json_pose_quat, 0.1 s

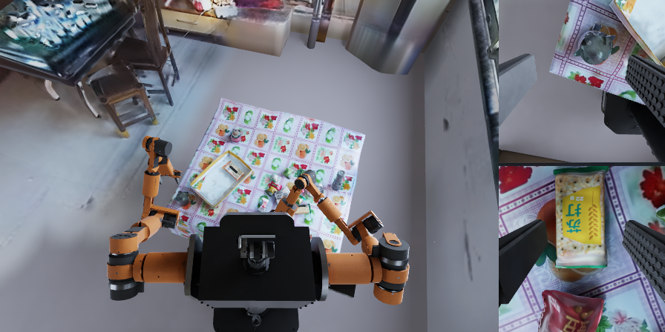R 284 -99 42, -30 27 -91, 66 75 0, 62. L 453 408 209, -2 1 -100, 1 -100 -1, 72. Camera -143 2 1418, 49 2 -87, 1 -100 -2
{"right": {"position": [0.284, -0.099, 0.042], "rotation": [0.193, -0.346, -0.915, -0.075], "gripper": 0.062}, "left": {"position": [0.453, 0.408, 0.209], "rotation": [0.004, -1.000, -0.006, 0.010], "gripper": 0.072}}

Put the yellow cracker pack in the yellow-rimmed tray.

{"right": {"position": [0.281, -0.100, 0.029], "rotation": [0.191, -0.348, -0.915, -0.071]}}
